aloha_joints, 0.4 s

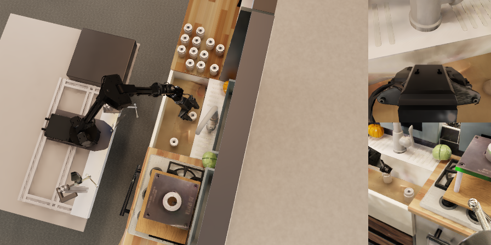R joints 40 37 18 -69 34 114, 352 190 -25, 61 -20 -77, -26 -96 5, 47. Camera 399 -114 1241, -5 20 -98, 97 24 0
[0.698, 0.643, 0.310, -1.210, 0.586, 1.982, 0.94]

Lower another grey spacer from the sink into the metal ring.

[0.687, 0.659, 0.306, -1.232, 0.576, 2.000, 0.96]
